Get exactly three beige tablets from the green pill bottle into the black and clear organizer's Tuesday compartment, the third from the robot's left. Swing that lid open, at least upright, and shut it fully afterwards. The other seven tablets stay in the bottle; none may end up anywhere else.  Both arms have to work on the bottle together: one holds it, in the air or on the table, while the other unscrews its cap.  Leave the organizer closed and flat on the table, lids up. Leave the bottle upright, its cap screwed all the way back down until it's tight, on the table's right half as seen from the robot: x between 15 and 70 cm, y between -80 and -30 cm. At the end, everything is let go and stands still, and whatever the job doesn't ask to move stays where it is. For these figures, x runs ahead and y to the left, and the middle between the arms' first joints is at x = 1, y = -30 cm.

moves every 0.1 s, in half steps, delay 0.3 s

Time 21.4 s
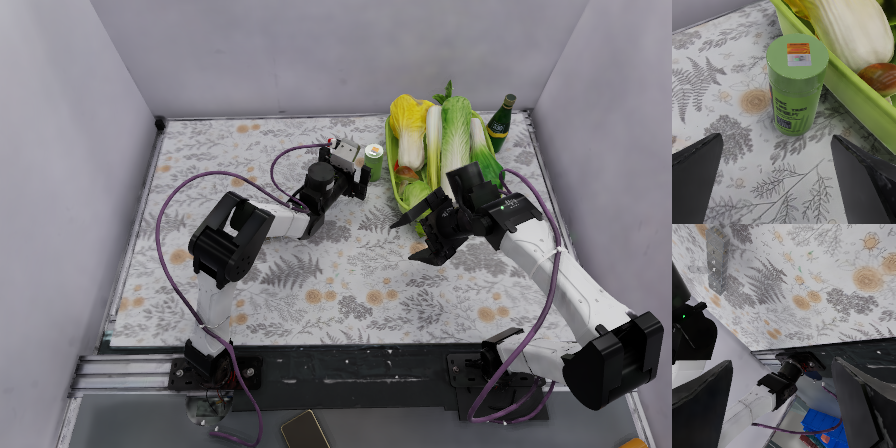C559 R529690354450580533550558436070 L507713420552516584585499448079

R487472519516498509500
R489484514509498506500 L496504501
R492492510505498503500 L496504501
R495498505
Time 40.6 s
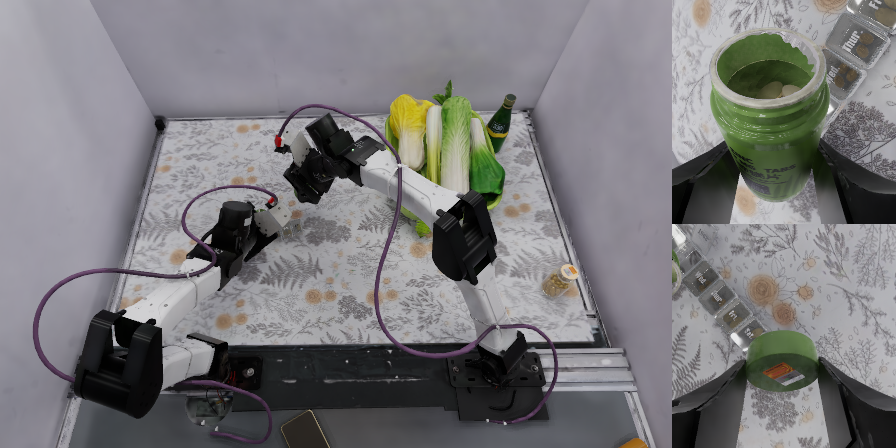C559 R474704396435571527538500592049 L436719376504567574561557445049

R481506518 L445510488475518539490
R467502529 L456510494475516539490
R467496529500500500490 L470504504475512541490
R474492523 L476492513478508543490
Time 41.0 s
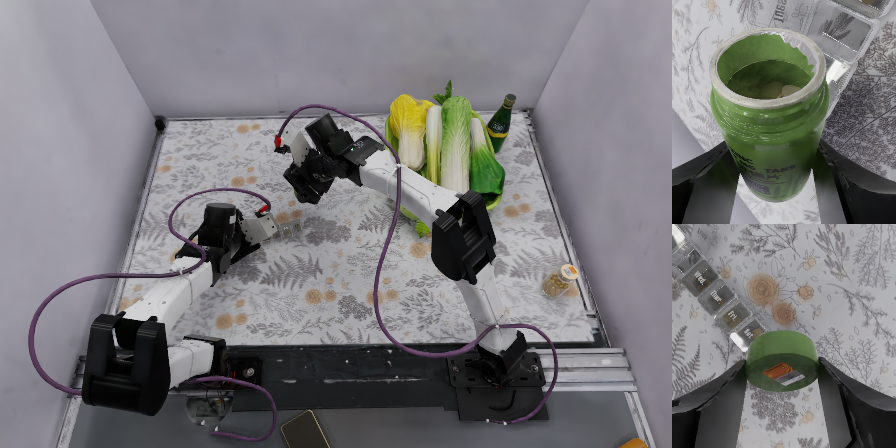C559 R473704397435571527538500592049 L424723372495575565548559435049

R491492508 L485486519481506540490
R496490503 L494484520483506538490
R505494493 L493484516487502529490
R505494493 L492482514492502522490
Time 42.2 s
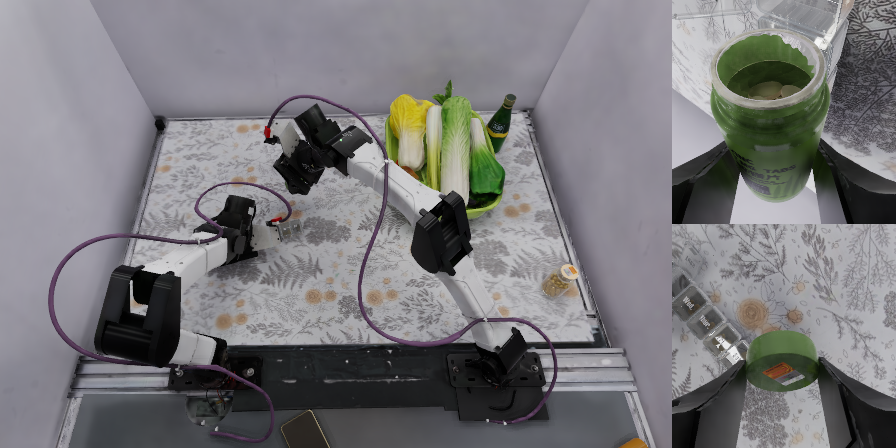C559 R468704403435571526538501592049 L419727372473583548524554420049

hold
hold
hold
hold
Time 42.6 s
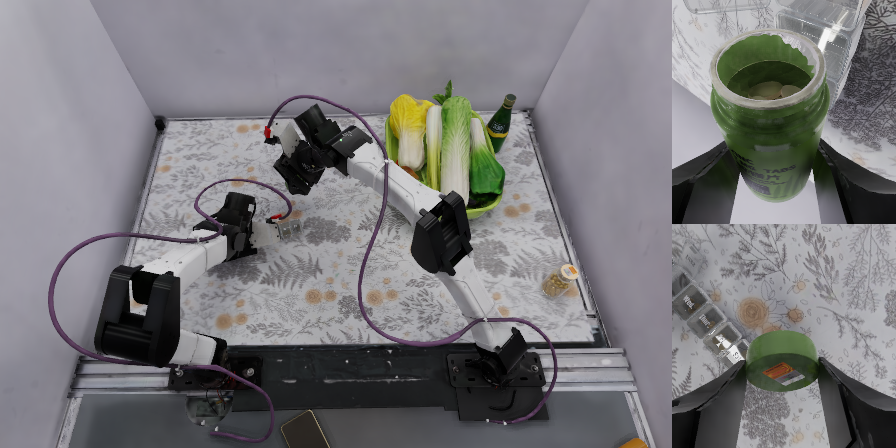C559 R468704403435572526538501592049 L419725373472583549523555420049

L479500496
L459500490
L496500501
L541502512
L529506503
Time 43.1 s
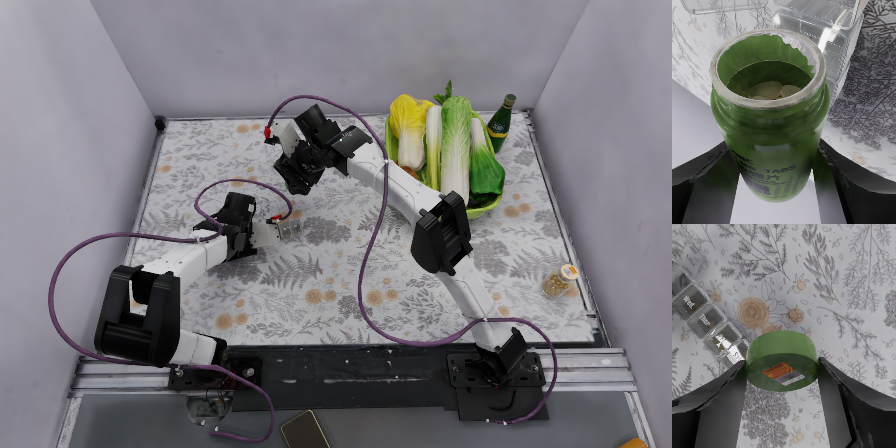C559 R468704403435572526538501592049 L417725373471583548522555419049

L488506492
L469502488503492495490
L488502492503494495490
L513508495
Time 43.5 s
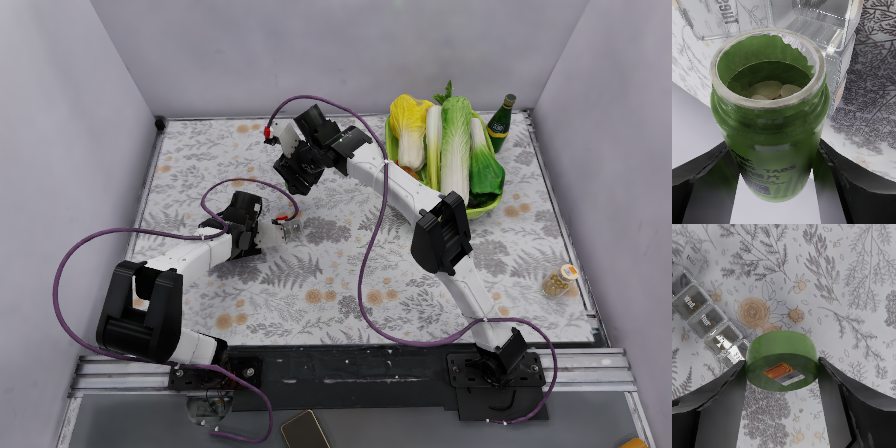C559 R468704402435572526538501592049 L421725374472583549518555418049

L513512495
L505512493
L503512493
L501512494
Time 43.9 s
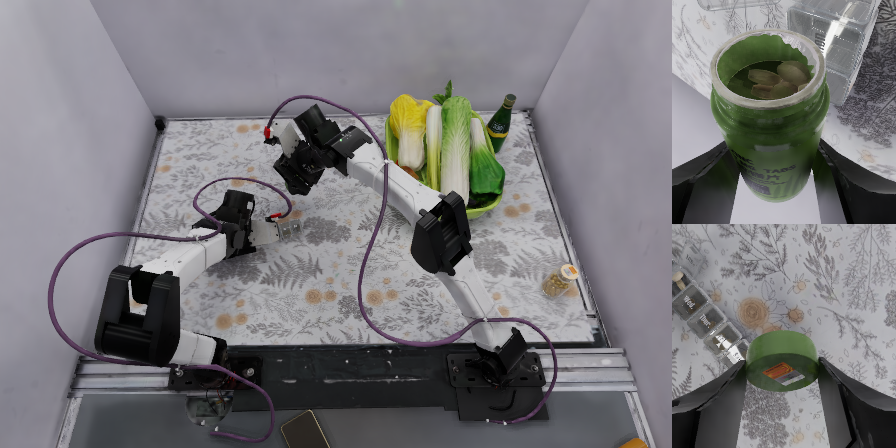C559 R468704402436572526538501592049 L419724374471582549520556419049

L501512494
L501512494
L501512494
L501510494
L501508496
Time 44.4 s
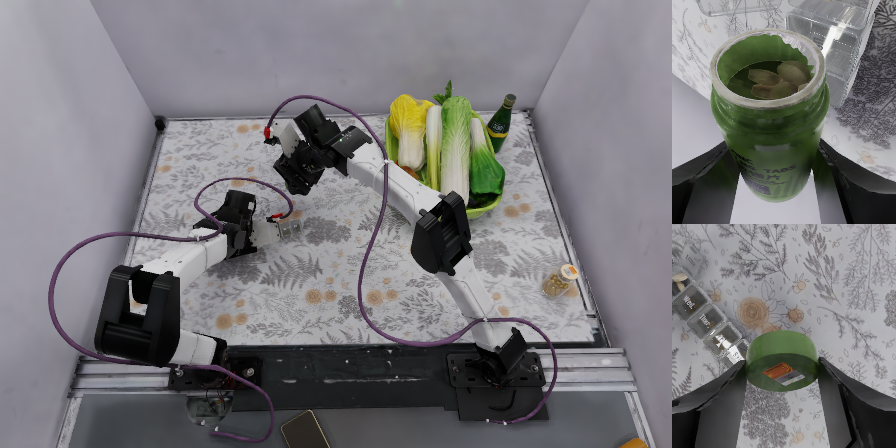C559 R468704403436572526538501592049 L419724374472582550520556420049

L502504498
hold
hold
hold
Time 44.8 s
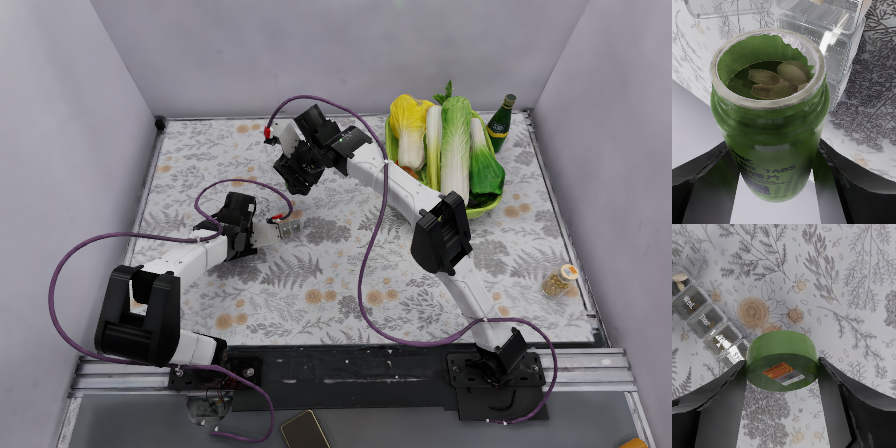C559 R468704403436572526538501592049 L419725373472582549522555420049

hold
L478492492497500505490
L458486484496500509490
L439486479498500509490
L430486473497502507490
L451488481497504505490
L477490494499508504490
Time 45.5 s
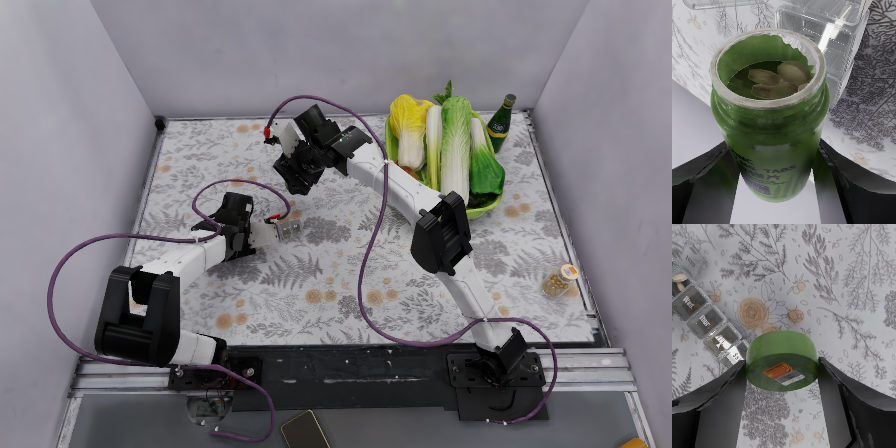C559 R468704403435572527538500592049 L417725373471583549523555420049

L550496519499510504490
L607500536498508502490
L579498528498506502490
L517488515
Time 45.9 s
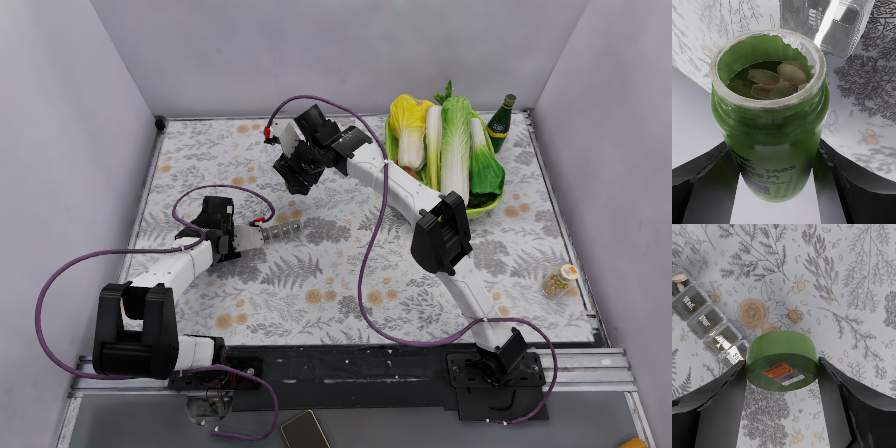C559 R468704403435572527538500592049 L409724370469582548524555420049

L468480502507486503490
L478482502505490503490
L498488502
L501488504
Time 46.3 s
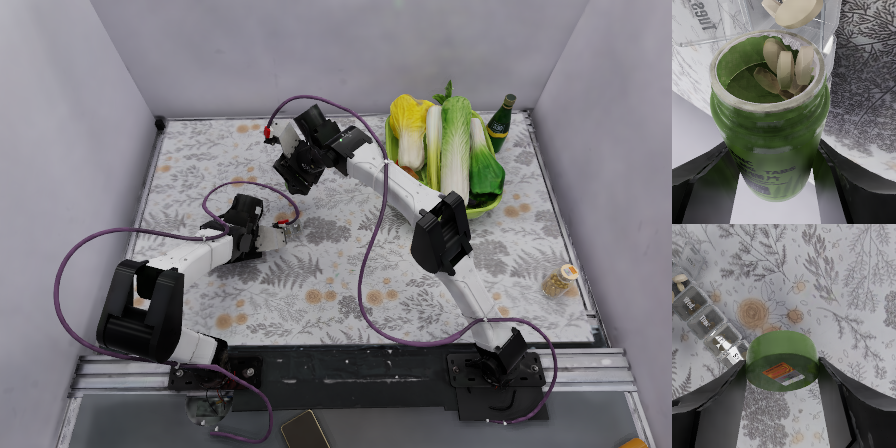C559 R468704403435572527538500592049 L421727373473584547518553417049

L498488502
L498488502
L498488502
L498488502
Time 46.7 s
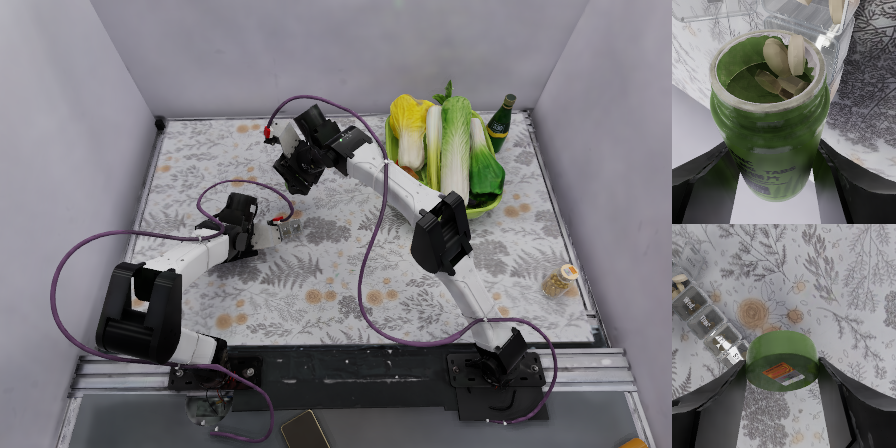C559 R468704403435572527538500592049 L419726373471583547521554418049

L496488503
L496490503
L499490504
L499490506
L501490506
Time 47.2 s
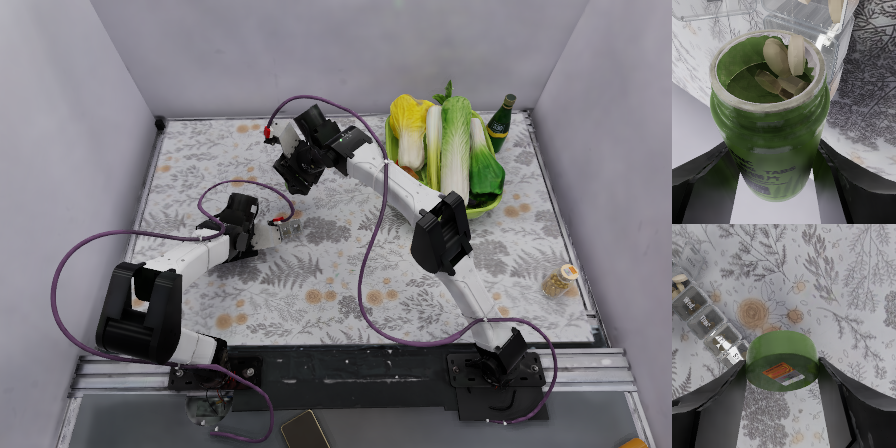C559 R468704403435572527538500592049 L419726372470583547520554418049

L502492508
L501496504
hold
hold
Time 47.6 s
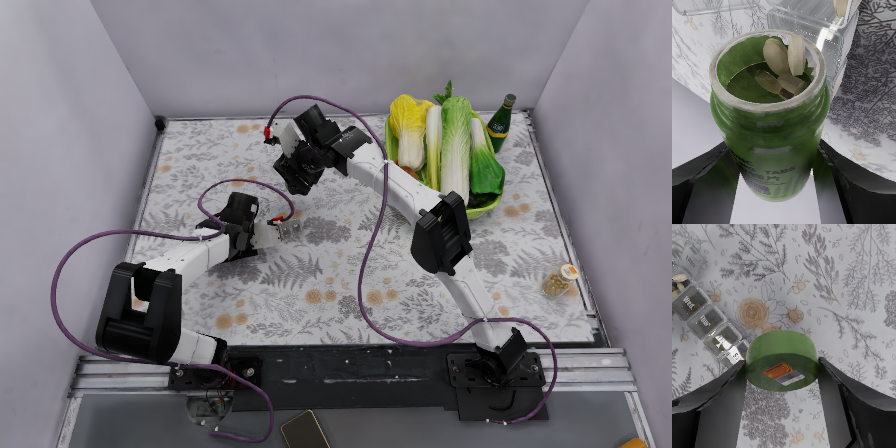C559 R468704403435572526538500592049 L419725373469583547520554418049

hold
R517502491497504496490 L505500503503500493490
R533506481494508491490 L507500503504502487490
R575508455486516480490 L509494504510502476490
R606480435485520476490 L509490506516500464490
R633454417484526472490 L507478505526498456490
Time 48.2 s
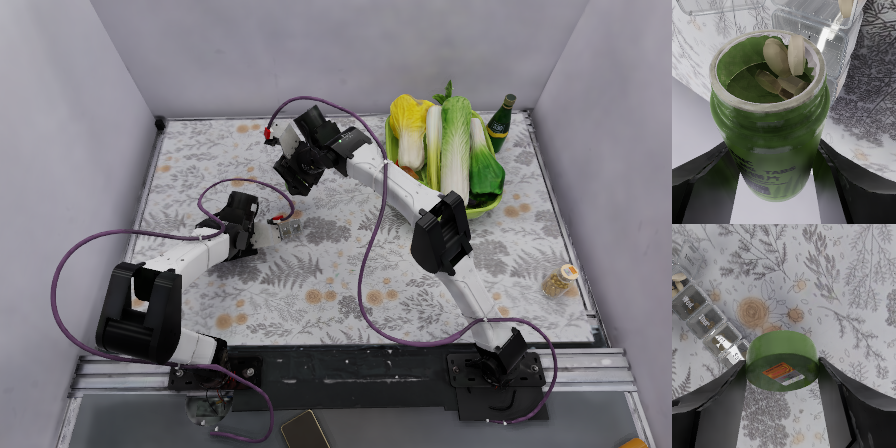C559 R469707402437573525539502592049 L419725373470583548520554419049

R646444413484528470490 L509474502534496455490
R652458410482530469490 L516470499540496452490
R657484405475530464490 L518468501545496450490
R665500405472530461490 L524466508551492447490
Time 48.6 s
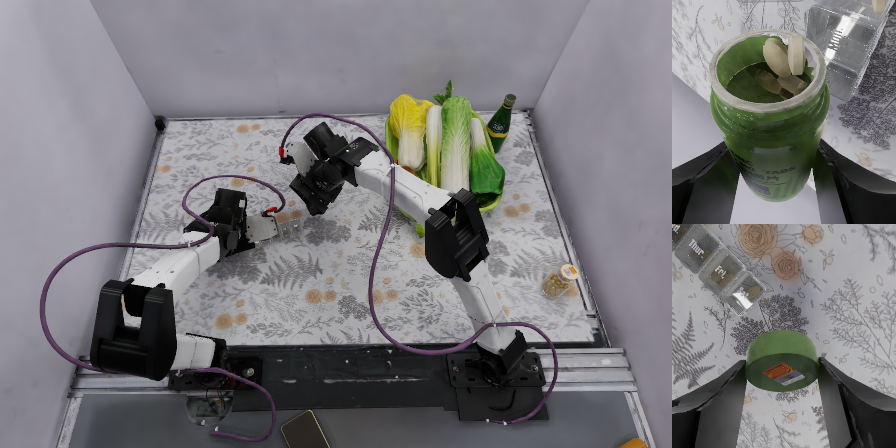C559 R483712391451584521547505588049 L419720374480581556529559425049

R668502409472532459490 L529466513555488445490
R661502414474532460490 L541466521558484440490
R649502416476532462490 L546466526559482436490
R622516434479530467490 L546466528560480431490
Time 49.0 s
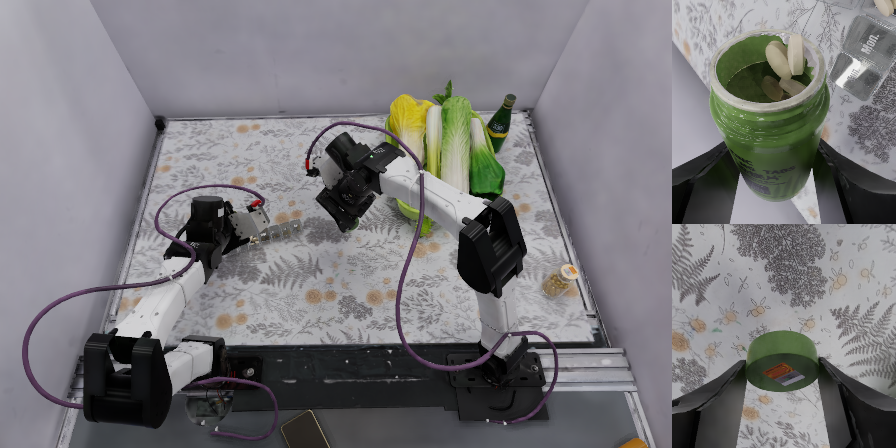C559 R506711375469594516559506580049 L420712374493566575548568445049

R598532449480528469490 L550462529562482429490
R568552471480524471490 L539460531559482427490
R544564483483522475490 L524456530559480425490
R529572492483518477490 L495456529555476424490
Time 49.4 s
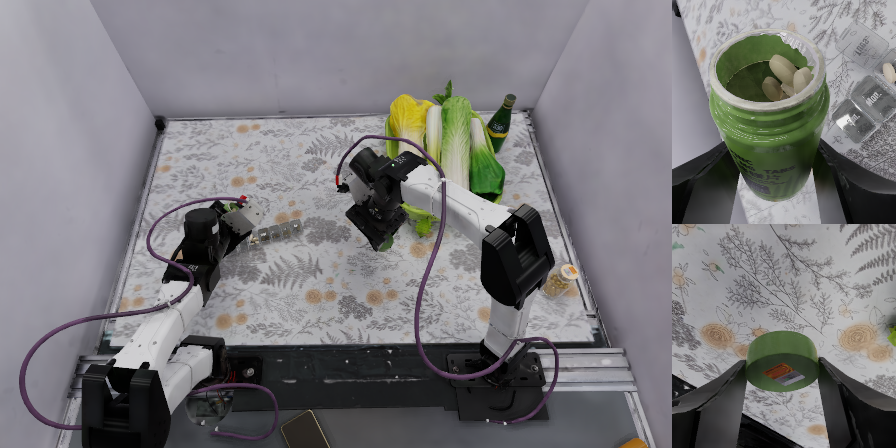C559 R521714366484598510569504572049 L424709375498549587569564466049

R525582493484516479490 L474456525552474423490
R520572496489510484490 L452458526547472426490
R516560499494508489490 L448464524541474429490
R514548499497504493490 L457474520535480438490
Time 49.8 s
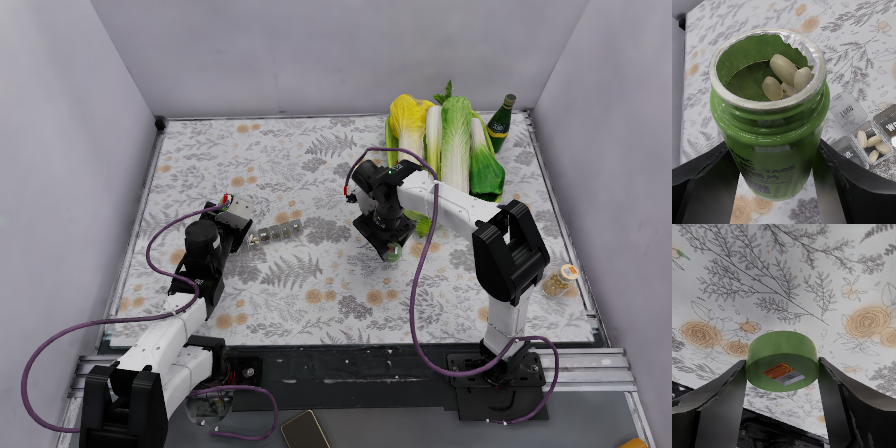C559 R526724363496600502576502565049 L425704379497525597591540492049

R514546499497504493490 L466482515529486448490
R517542495497502493490 L481492510521492463490
R517538493495502493490 L489500504514498475490
R519528492494502491490 L498504502510502486490
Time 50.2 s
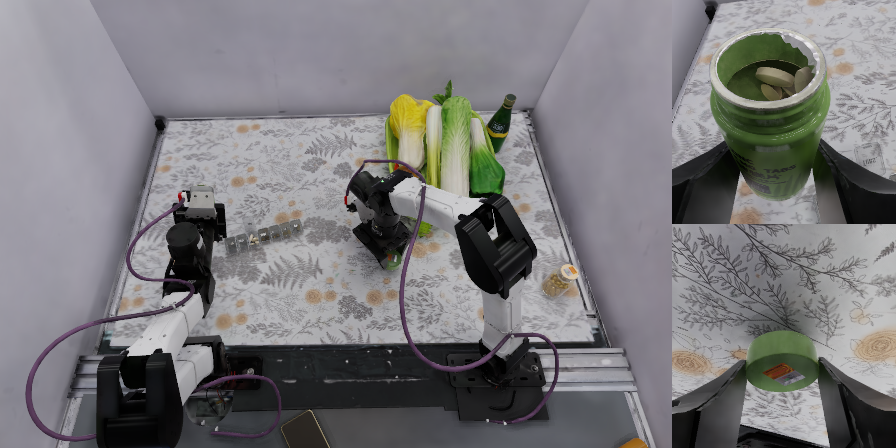C559 R527733363498600501577501563049 L416700382485513598598511514049

R519520492494502491490 L502506500507504493490
R517518493494502491490 L506506499505504495490
R517518493494502491490 L506508499506506497490
R519518492494502491490 L506508499506506497490
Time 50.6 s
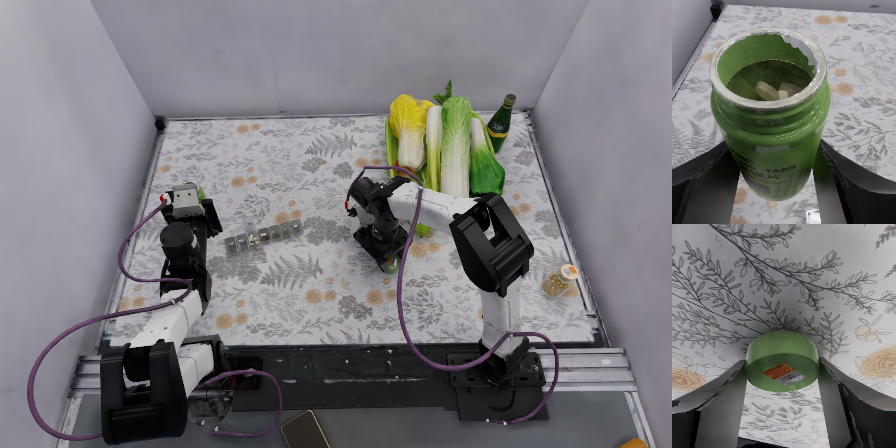C559 R527736363498600501577501563049 L414699383482510598598502518049

R519518492494502491490 L506508499504506499490
R519518492494502491490 L504508497
R517516493494500491490
R517516493495500493490
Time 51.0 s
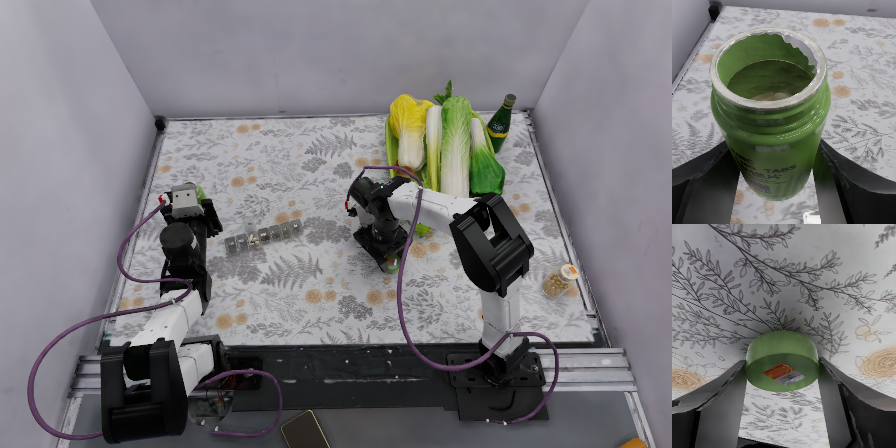C559 R527736363498600501578501563049 L414700383483510598599500517049

R517516493494500491490
R517516493494500491490
R517516493495500493490
R517516493494500491490 L500504500
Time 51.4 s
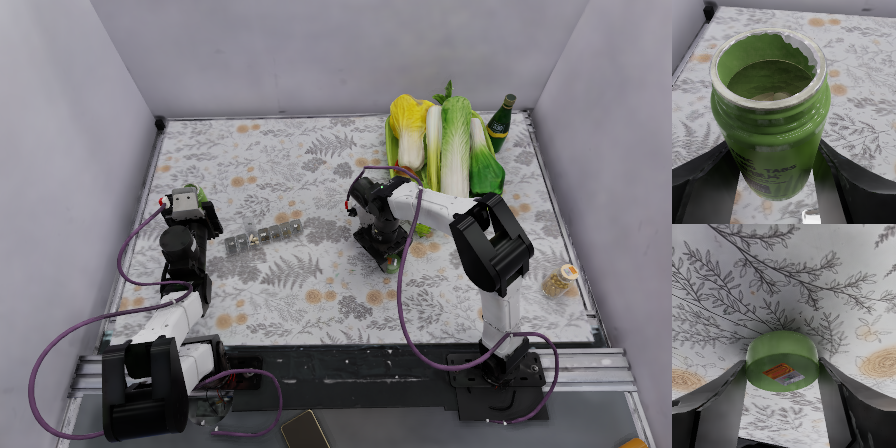C559 R527736363498600501578501563049 L414700383485508598599499515049

R517516493494500491490 L498504500
R517516493494500491490
R517516493495500493490
R517516493494500491490
R517516493494500491490
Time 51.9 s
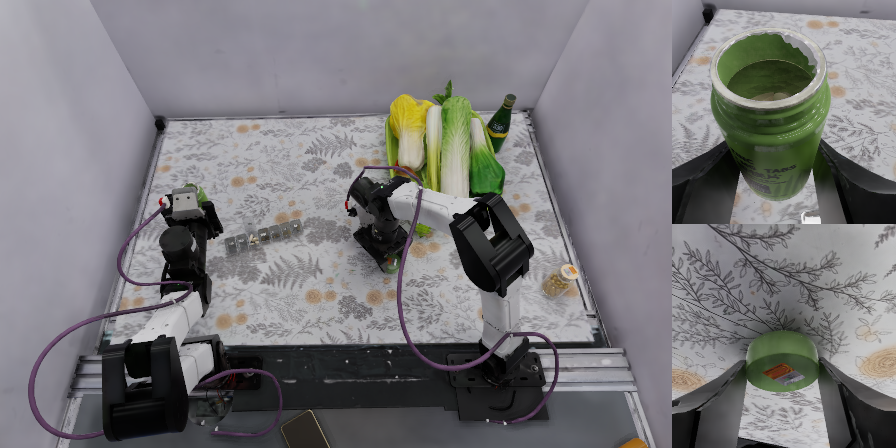C559 R527736363498600501578501563049 L415700383485508599599499515049

R507508497497500496490
R498500500500500500490
hold
R500500500
R504500499500500498520
R506500497498500498520
R509490492495500497520
R514476487493500493500
R513446483492500491500
